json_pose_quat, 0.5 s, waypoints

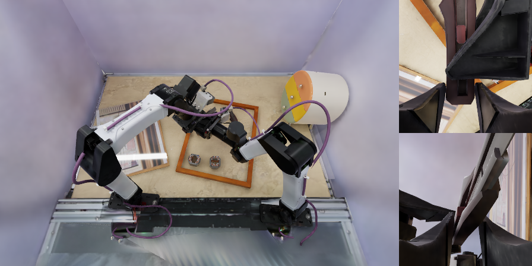R 311 92 157, 52 85 0, 5 -2 -100, 28. L 285 108 177, 30 -27 -92, -68 -74 0, 36. Camera -118 30 856, 48 4 -88, 9 -100 0
{"right": {"position": [0.311, 0.092, 0.157], "rotation": [0.677, -0.684, 0.174, -0.210], "gripper": 0.028}, "left": {"position": [0.285, 0.108, 0.177], "rotation": [0.072, 0.912, -0.356, 0.191], "gripper": 0.036}}

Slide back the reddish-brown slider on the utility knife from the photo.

{"right": {"position": [0.309, 0.091, 0.150], "rotation": [0.670, -0.693, 0.176, -0.201], "gripper": 0.068}, "left": {"position": [0.288, 0.107, 0.179], "rotation": [0.069, 0.912, -0.352, 0.201], "gripper": 0.000}}
